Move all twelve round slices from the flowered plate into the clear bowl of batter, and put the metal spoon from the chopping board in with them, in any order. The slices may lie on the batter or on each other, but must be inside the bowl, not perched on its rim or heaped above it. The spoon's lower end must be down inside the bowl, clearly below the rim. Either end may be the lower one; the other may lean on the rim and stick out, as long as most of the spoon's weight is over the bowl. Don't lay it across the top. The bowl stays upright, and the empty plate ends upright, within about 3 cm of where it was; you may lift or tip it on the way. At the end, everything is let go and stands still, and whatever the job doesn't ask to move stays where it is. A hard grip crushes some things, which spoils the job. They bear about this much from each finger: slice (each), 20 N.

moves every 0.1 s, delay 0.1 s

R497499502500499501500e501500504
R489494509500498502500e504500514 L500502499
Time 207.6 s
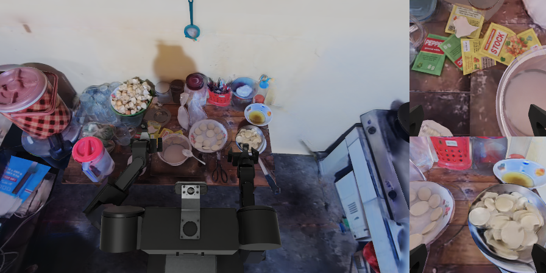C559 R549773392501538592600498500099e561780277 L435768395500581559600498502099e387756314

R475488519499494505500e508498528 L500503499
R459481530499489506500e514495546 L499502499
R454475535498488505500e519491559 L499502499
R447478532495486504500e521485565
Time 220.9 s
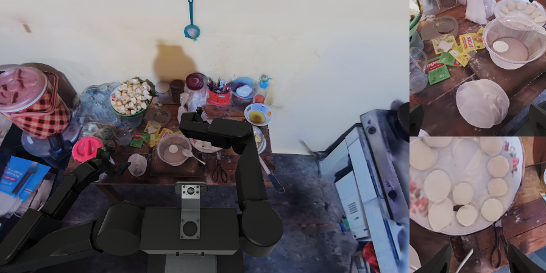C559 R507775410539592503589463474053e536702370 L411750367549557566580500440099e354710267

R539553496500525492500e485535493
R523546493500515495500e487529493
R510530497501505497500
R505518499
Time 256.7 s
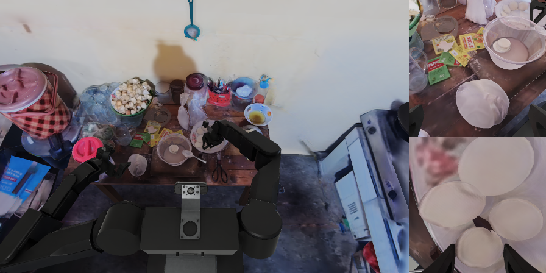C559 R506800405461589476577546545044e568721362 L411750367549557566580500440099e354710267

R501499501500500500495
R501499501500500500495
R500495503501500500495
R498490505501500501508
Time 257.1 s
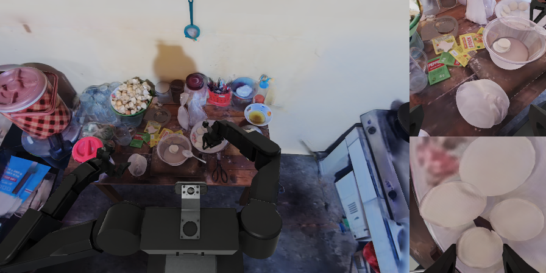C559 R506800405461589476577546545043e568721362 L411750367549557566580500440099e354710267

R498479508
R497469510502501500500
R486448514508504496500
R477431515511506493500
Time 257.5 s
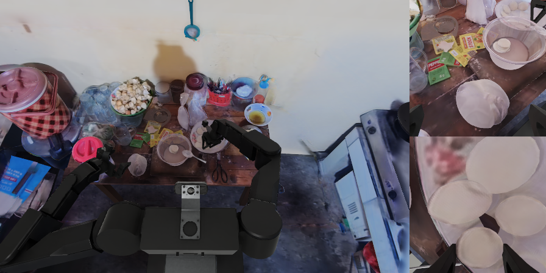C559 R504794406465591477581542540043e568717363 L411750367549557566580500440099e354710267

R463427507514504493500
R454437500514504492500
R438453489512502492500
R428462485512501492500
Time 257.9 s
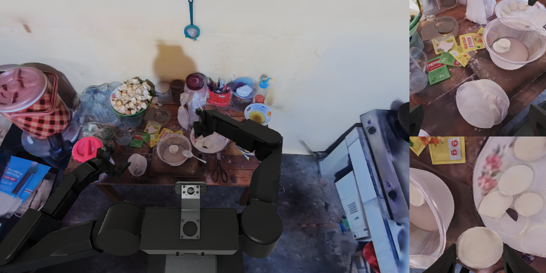C559 R489773407476597495591525534043e561705367 L411750367549557566580500440099e354710267

R439479487510501493500
R455494493509502494500
R472514499508505493500
R478525501507505493500
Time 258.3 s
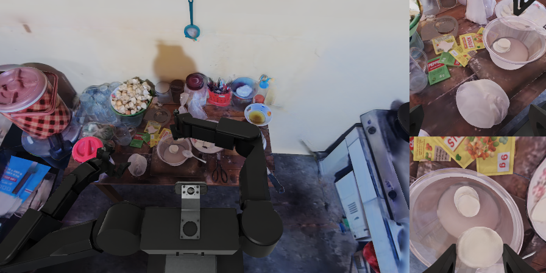C559 R467771402486599508594510533043e540705370 L411750367549557566580500440099e354710267

R486539502506506493500
R494548502506507493500
R501538503504506495500
R503524505502504497500
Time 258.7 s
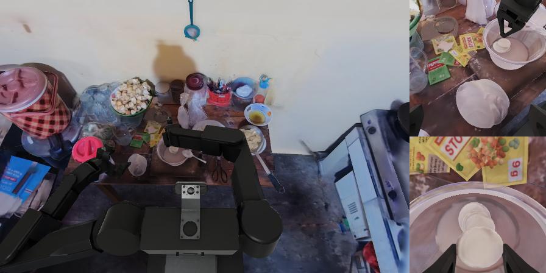C559 R463786400493599514596502528043e531710368 L411750367549557566580500440099e354710267

R504508509502503498500
R504503509502502499500
R503501506502501499514
R503501505502501499508
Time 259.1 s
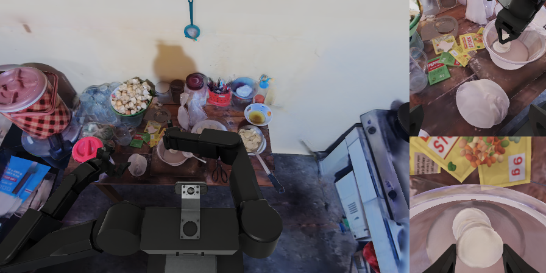C559 R463788401495599515596501527048e529713367 L411750367549557566580500440099e354710267

R503500505
R502500505
R502500505
R503500505
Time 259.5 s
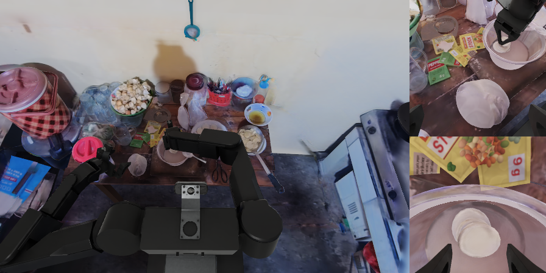C559 R464788402495599516596500527052e529713367 L411750367549557566580500440099e354710267

R502500503
R502500502
R501500502
hold
hold
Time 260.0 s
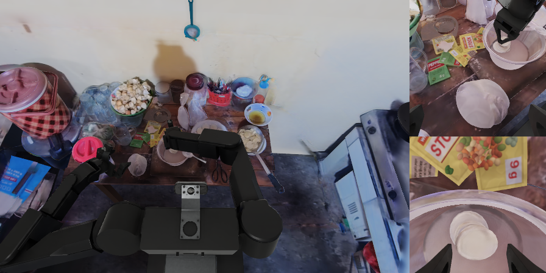C559 R464788402496599516597500526052e529713367 L411750367549557566580500440099e354710267

hold
hold
R502486500498506502500
R503473501496512503500
R508455504493517506500
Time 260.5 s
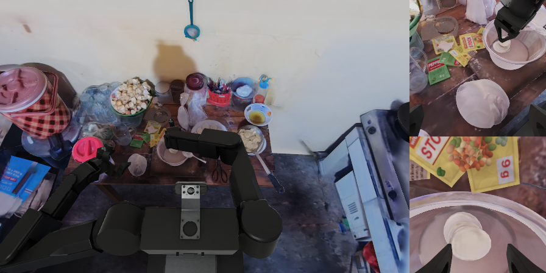C559 R466785401498599512599501513052e531711368 L411750367549557566580500440099e354710267

R514441508493521507500
R528444518495522507500
R538458519495520507500
R547482516493521507500
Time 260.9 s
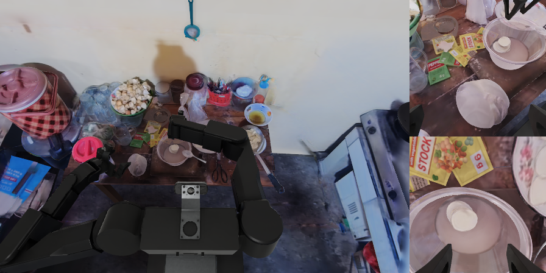C559 R477770406493600504598507482052e539707369 L411750367549557566580500440099e354710267

R550494516493522507500
R548513515492524507500
R546533511490525507500
R535551506488526507500
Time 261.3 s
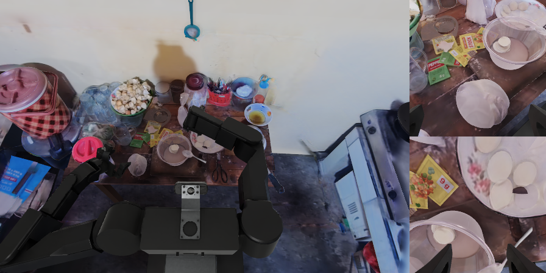C559 R493776411485599498587512453052e550715367 L411750367549557566580500440099e354710267

R528556506489526506500
R514547502493516505500
R500537498496506503500
R491520499
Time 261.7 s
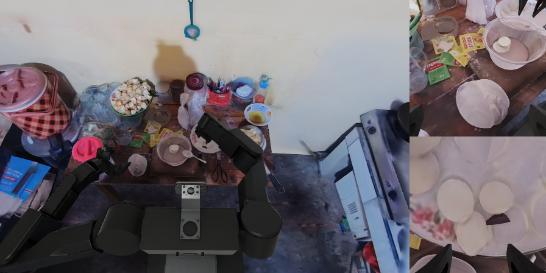C559 R501794411481598493577510437052e552726363 L411750367549557566580500440099e354710267

R490511500
R496505502
R499504501
R498501501
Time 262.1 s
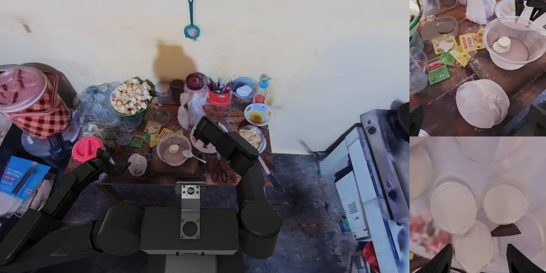C559 R499798411481598493577510436052e549729362 L411750367549557566580500440099e354710267

R496498500
R495497501
R495498501
R497498500
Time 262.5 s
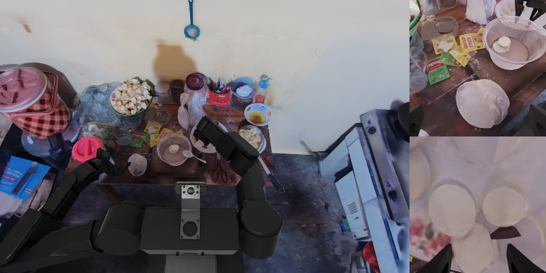C559 R498798411481598493576511436052e549729362 L411750367549557566580500440099e354710267

hold
hold
hold
R498502500501499500500
R497504499501498500500
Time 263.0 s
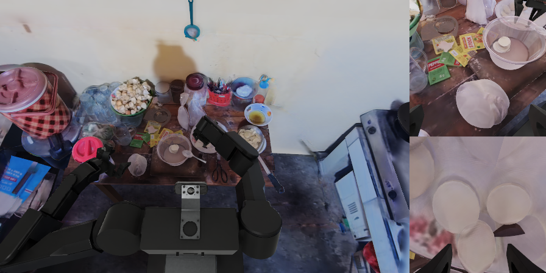C559 R498798412480598494576511437052e549729362 L411750367549557566580500440099e354710267

R496505498
R495505498500497500500
R496504498
R500503498
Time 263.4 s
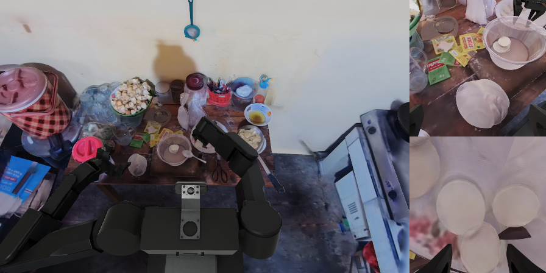C559 R496798412479598494578513439052e548730362 L411750367549557566580500440099e354710267

R501503498
R501503499
R501503499
R502503498
R500501499
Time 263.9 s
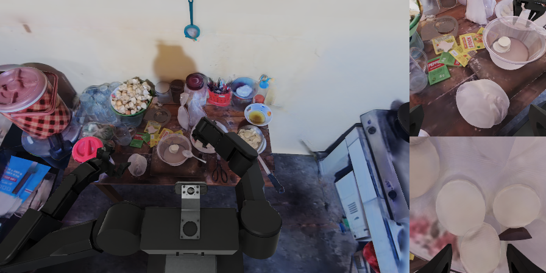C559 R497799412480598494578512439052e548730362 L411750367549557566580500440099e354710267

hold
hold
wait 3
R500500500500500500495
R499501499500500501495
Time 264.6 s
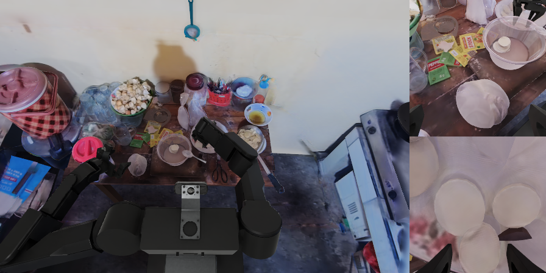C559 R496799411480598494578512439049e548730362 L411750367549557566580500440099e354710267

R499501500500500501495
R499501499500500501495
R500500499500501500495
R500500499499501500495
